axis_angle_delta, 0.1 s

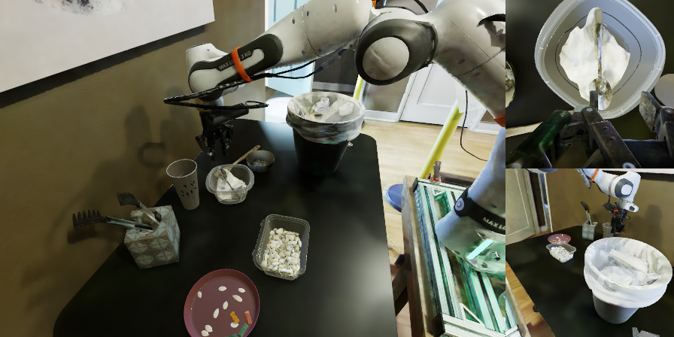R 741 -38 170, -12 10 -99, 44 90 4, 46. Camera 352 564 655, 32 -72 -61, -93 -38 -3

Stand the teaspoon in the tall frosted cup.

position: 1.3 -1.0 -1.3; rotation: -0.71 0.34 -0.61 2.1; gripper: 4.6
